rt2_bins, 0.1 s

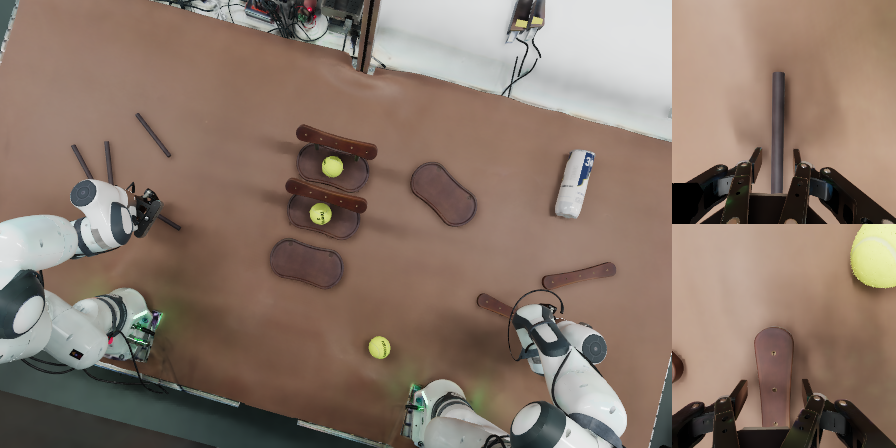R 316 -729 27, 2 1 -100, -99 14 -2, 62. L 316 536 17, -3 -9 -100, -97 25 0, 37. Camera 367 -64 1436, 6 1 -100, 28 -96 1

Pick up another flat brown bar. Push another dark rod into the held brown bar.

0 128 128 128 129 129 128 69 128 128 128 128 128 128 146
